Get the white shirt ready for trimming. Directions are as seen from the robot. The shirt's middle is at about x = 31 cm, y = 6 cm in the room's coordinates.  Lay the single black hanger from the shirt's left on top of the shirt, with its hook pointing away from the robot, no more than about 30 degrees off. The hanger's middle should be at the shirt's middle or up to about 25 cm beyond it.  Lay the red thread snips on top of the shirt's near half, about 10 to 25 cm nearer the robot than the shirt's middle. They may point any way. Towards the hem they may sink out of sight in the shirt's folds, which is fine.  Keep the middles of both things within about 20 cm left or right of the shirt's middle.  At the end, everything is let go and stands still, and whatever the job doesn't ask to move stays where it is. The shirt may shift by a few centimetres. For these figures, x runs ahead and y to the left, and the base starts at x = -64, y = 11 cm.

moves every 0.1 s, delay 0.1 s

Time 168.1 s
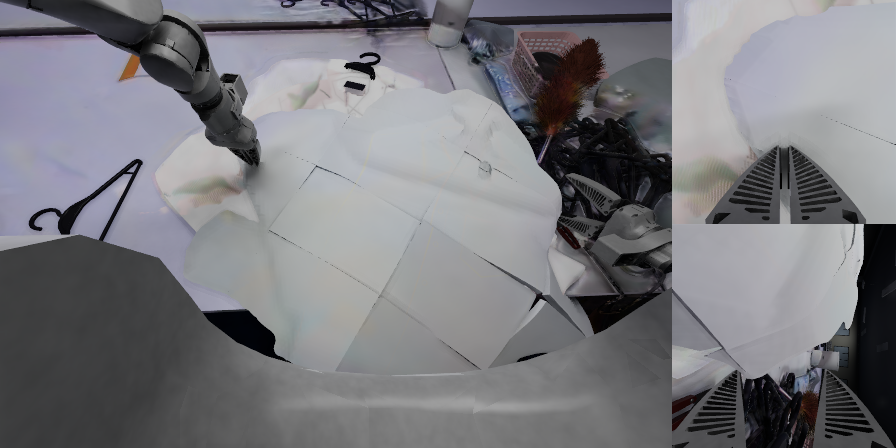C559 R644641356470535589487407533102e619574235 L446637379504596528599501484009e409493309 E500560

R500500500500500500500
R500500500
L500500501
R497499502
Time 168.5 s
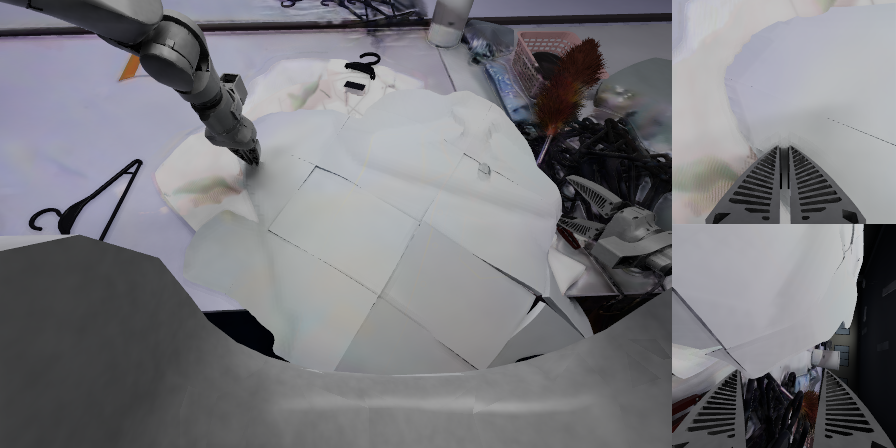C559 R644642355470536589487407533102e619573233 L446637379504596528599501484009e409493309 E500560

R497499502
R497499502
R498499501 L500501500
hold
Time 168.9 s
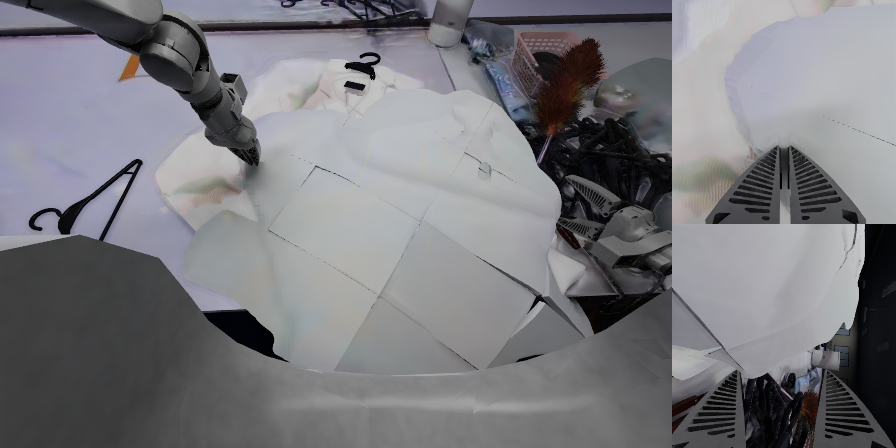C559 R644642355470536589487407533102e619573233 L446637379504596528599501484009e409493309 E500560

hold
L500502500
L500502500
L500502501
L500502501
L500502500
L500502500
L500502501
R499498501501500501494
R499495501503500502494
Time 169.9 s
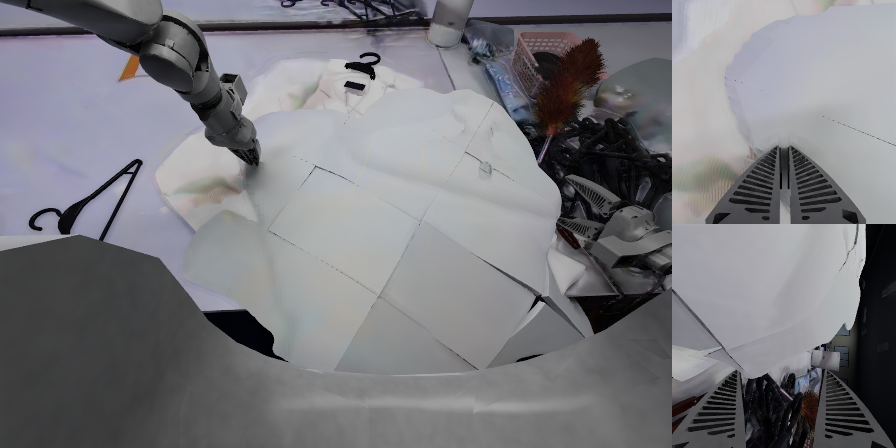C559 R644641355470535589487407533102e619574233 L446637379504596528599501484009e409493309 E500560

R497495501504500502488 L500501501
R494496502503500502488 L500500501
R491496503504499502488 L500499500
R490496503505499502488
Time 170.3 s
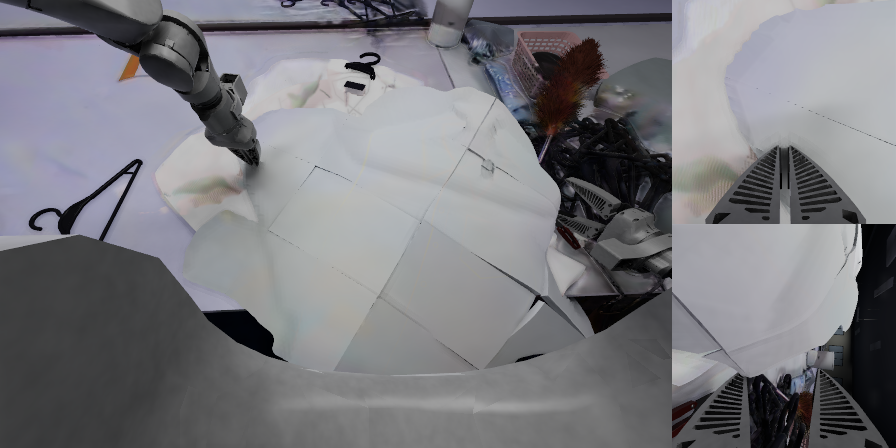C559 R643640354469531590489405529085e618574233 L446637379504596528599500484009e409493309 E500560

R493497504503500502488 L500499501
R493497505502500501488
R491496505502500501488
R491495504501499501488
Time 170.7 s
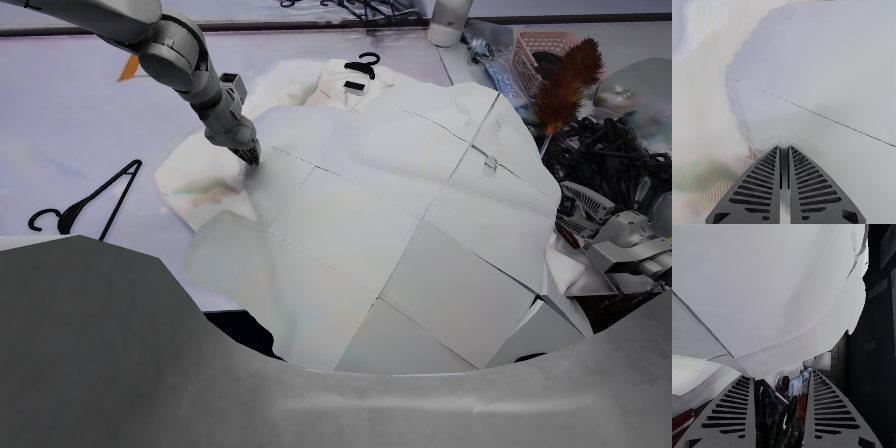C559 R641641354469529591489404527067e617575233 L446637379504596528599500484009e409493308 E500560

R490493503501499502488
R489494503501499502488
R489493502502499502488
R490493502503499503488e498501499
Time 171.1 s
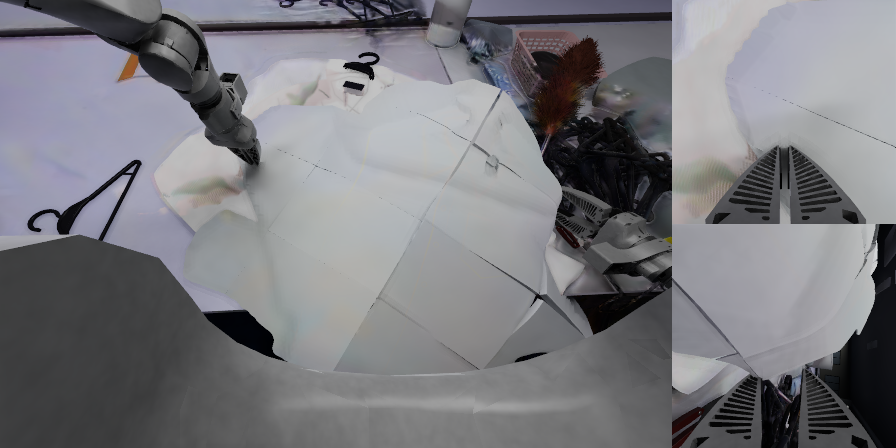C559 R641642354470531590488405528047e617575232 L446637379504596528599500484009e409493308 E500560

R492493501503499503488
R492493501502499502488
R491493503502498502488 L498500501
R491492503502498503488 L498499501
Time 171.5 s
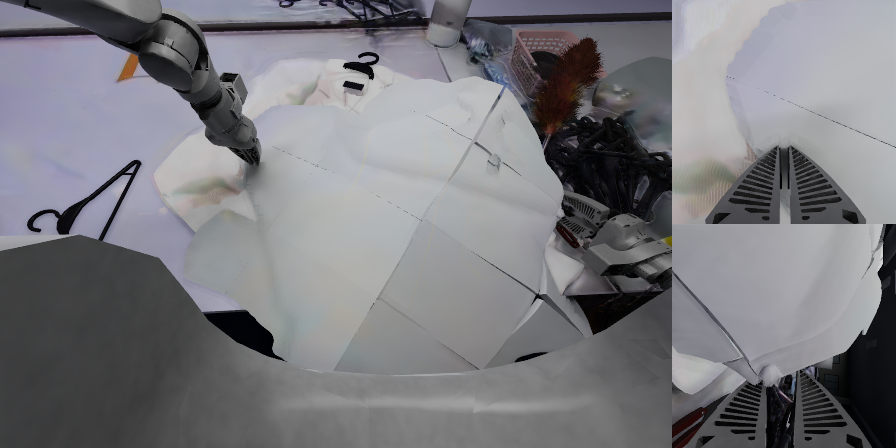C560 R641643353470530591489405528033e617575231 L446637379505596528599500484009e409493308 E500560

R491491504502498503488
R490490506502498503488
R490490506502499503488
R490489507503498503490
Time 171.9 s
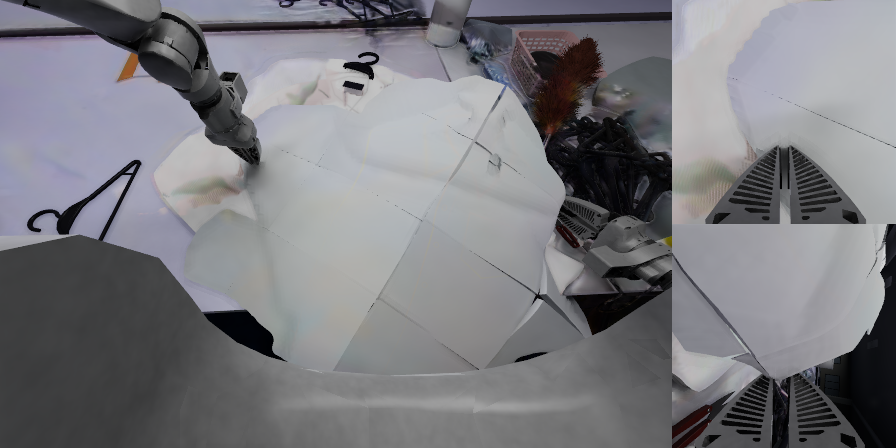C560 R643644355471531591489405529017e618575234 L448637382505596528599500483009e411493312 E500560

R490488507503498503492
R490488507503498503493
R490488507503498503494 L498500500
R490487507503498503495
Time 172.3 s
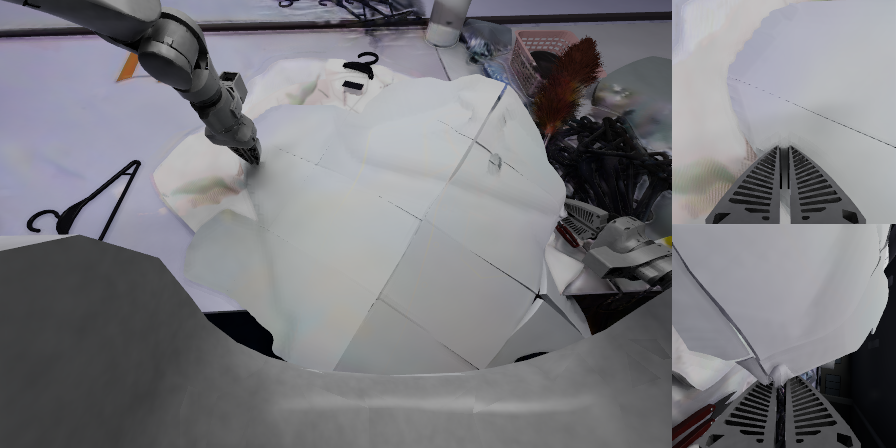C560 R643644354471531590489405529007e618575234 L448637382505596528599500483009e411493312 E500560

R489487508503498503495
R489487508503499503495 L498500500
R489487508503499503495 L498500500
R490486507504498503504
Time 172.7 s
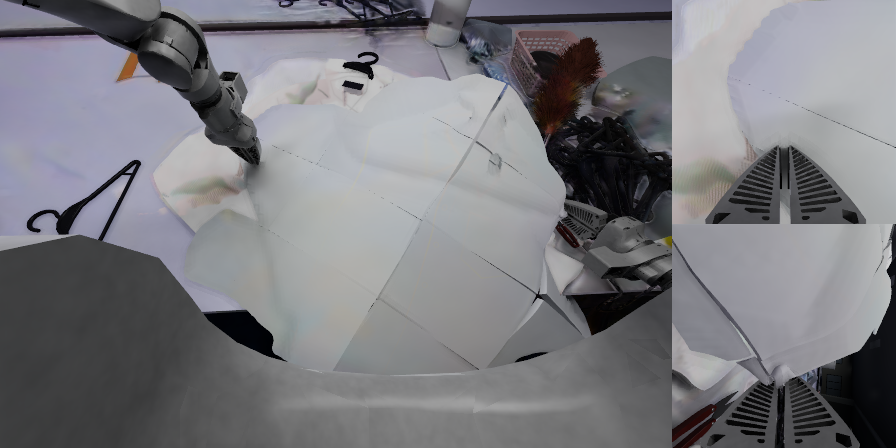C560 R643645354471532590488405530005e618576234 L448636382505596528599500483009e411493312 E500560

R490485507504498503500 L500500500
R490486507503498503500
R490486507503498503500
R490486507503498503500
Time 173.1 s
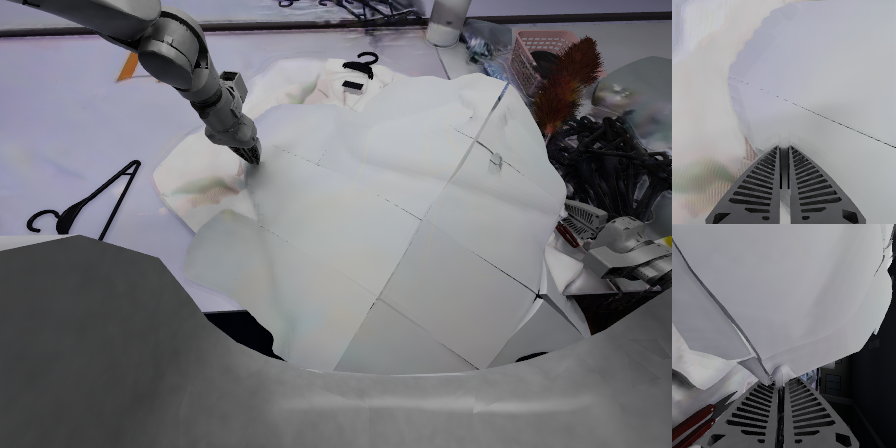C560 R643644354471531590488405529004e618576234 L448636382505596528599500484009e411493312 E500560

R490486507503499503500
R490487507503499503500
R490486507504499503500
R490486506504498503500
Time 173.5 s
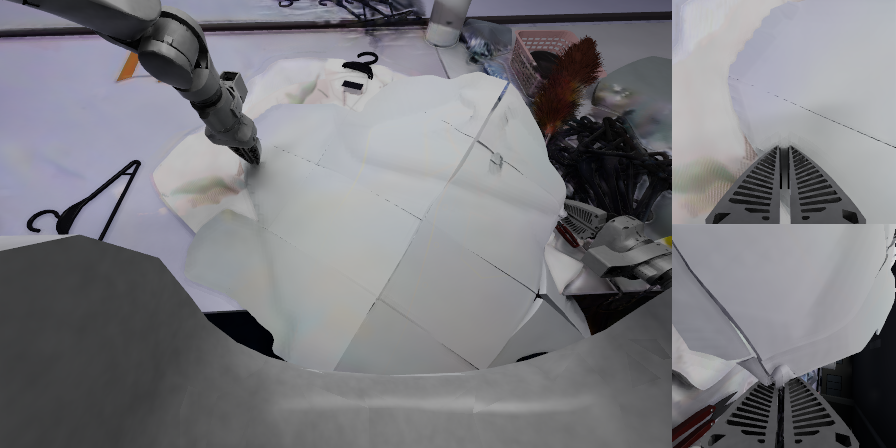C560 R643645355471532590488405530004e618576234 L448636382505596528599500484009e411493312 E500560

R491485506504498503500
R491486506503498503500
R490487507503499503500
R490487507503499503500
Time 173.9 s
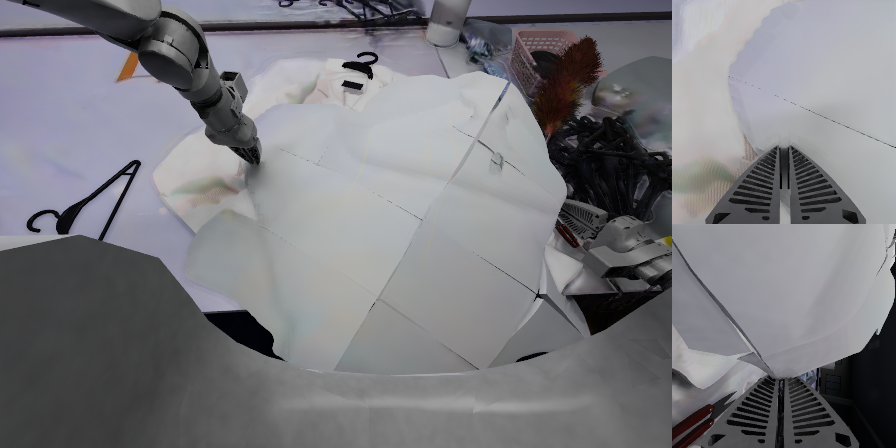C560 R643644355471532590488405529004e618575234 L448636382505596528599500484009e411493312 E500560

R490486506504499503500
R491486506504498503500
R491486506504498503500
R491487506503499503500
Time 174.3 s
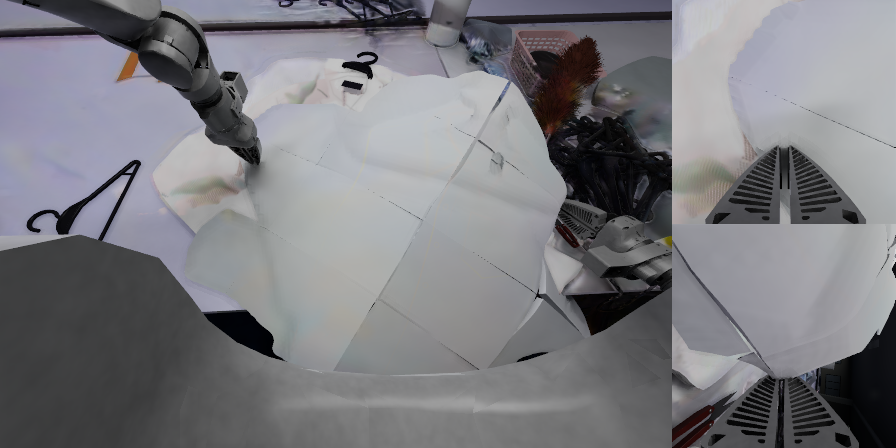C560 R643644355471531590488405529003e618576234 L449636382505596528599500484009e411493312 E500560

R490487507503499503500
R491487507503498503500
R491486506503498503500
R491487506503499503500
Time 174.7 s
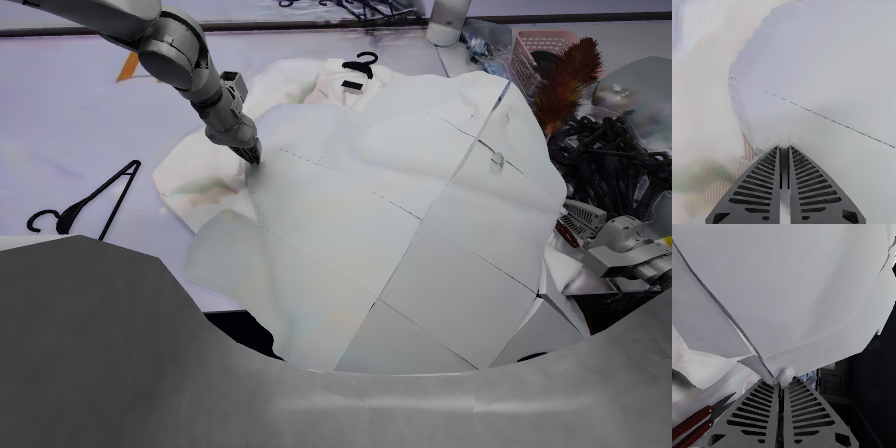C560 R643644355471531590488405529003e618576234 L449636382505596528599500484009e411493312 E500560

R491487507503499503504
R491487506503499503500
R491486506504499503500
R491486506504499503500
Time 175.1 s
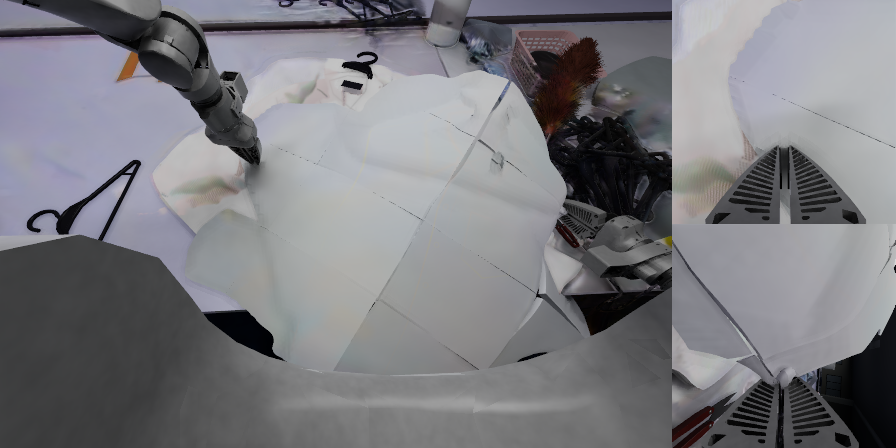C560 R643644355471532590488405529003e618576234 L449636382505596528599500484009e411493312 E500560

R492486506504498503500
R492486506503498503500
R491488506503499503500
R491488507503499503500
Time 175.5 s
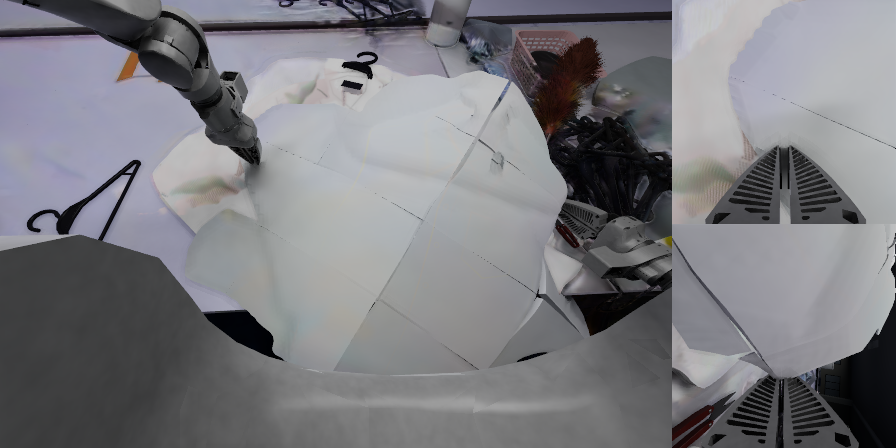C560 R643644354471531590488405529002e618575234 L449636382505596528599500484009e411493312 E500560

R491487507503499503500
R491487507503498503500
R491487506503498503500
R492494504501498502504
